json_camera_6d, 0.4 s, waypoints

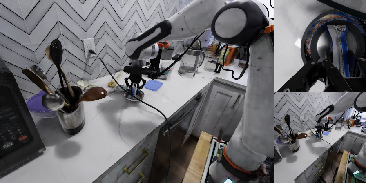R -18 5 853, -8 94 34, -99 -12 9, 36. Camera 476, 7 -85 -52
{"arm": {"position": [-0.018, 0.005, 0.853], "rotation": [-0.124, 0.330, -0.936, -0.989, -0.118, 0.090], "gripper": 0.036}}

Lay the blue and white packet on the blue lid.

{"arm": {"position": [-0.014, 0.003, 0.851], "rotation": [-0.124, 0.343, -0.931, -0.988, -0.126, 0.085], "gripper": 0.000}}
